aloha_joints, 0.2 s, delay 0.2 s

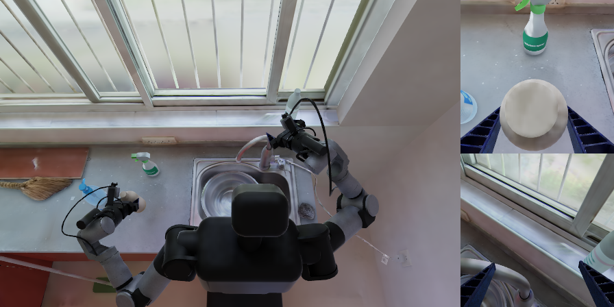R joints -47 -57 4 -125 -60 75 -76, 502 -145 578, 76 47 -45, 57 -81 13, 101. L joints 25 35 59 -115 81 80 120, 254 519 372, 71 -9 -70, -6 -100 6, 73. Camera -132 39 1575, 45 2 -89, 0 -100 -2
[0.432, 0.615, 1.034, -2.004, 1.406, 1.399, 2.089, 0.70, -0.813, -0.990, 0.062, -2.181, -1.053, 1.308, -1.324, 0.98]

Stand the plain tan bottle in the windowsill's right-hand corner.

[0.295, 0.775, 0.960, -2.070, 1.587, 1.491, 2.005, 0.31, -1.024, -1.030, 0.019, -2.079, -1.527, 1.399, -1.632, 1.00]
